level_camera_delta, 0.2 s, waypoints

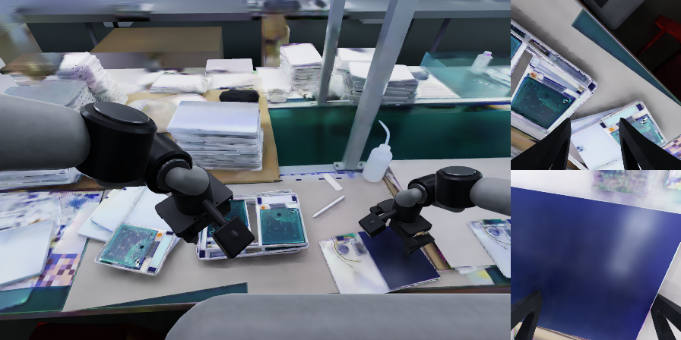R 353 579 324, 7 98 -16, -32 17 93, 89. L -90 393 234, -1 100 1, -71 0 -71, 40. Base. Camera 600, 0 71 70, 100 0 0

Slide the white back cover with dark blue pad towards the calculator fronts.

R500500498499500500501 L500500500501501500501 B500500500
